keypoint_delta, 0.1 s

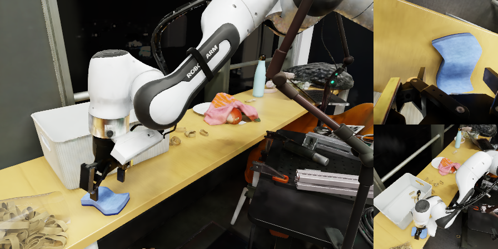R -201 393 516, -14 99 1, -46 -5 -89, 89. Camera 430, 0 38 93, 100 0 0

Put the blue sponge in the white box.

R493521498497501489501497498
